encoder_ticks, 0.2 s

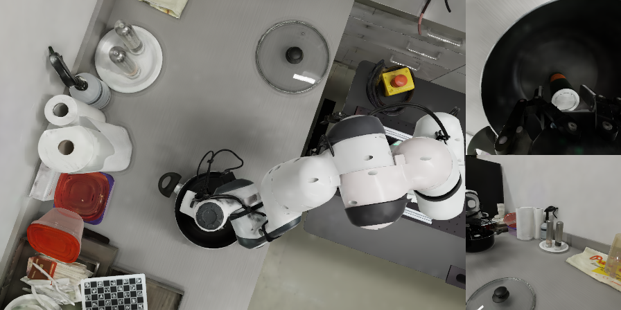R joints 20 33 11 -122 -15 155 -1, 481 301 61, 0 0 -100, -71 71 0, 67. Camera 461 186 1487, 1 -4 -100, -94 -34 0
2278,2427,2168,661,1881,3809,2041,67

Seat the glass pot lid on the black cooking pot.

2274,2414,2172,654,1885,3800,2038,66
